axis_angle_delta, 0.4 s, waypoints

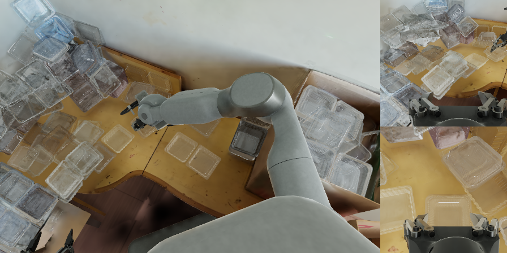R 643 -18 58, 39 13 -91, 32 -95 0, 84. L 302 327 221, 80 -23 -56, -27 -96 1, 89. Camera 99 -9 1080, 40 -15 -90, -35 -94 0

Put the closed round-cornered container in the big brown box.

right position: 0.1 -0.1 2.5; rotation: 0.32 -0.77 -0.55 0.1; gripper: 8.3
